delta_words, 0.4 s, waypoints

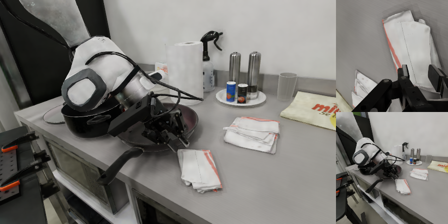R 3 325 451, 55 83 -10, -78 56 26, 35. Camera 408, -4 44 90, 100 9 0

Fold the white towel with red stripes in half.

R right 11 up 70 near 1 tipaway 2 ccw 1 tipleft 15 open 1
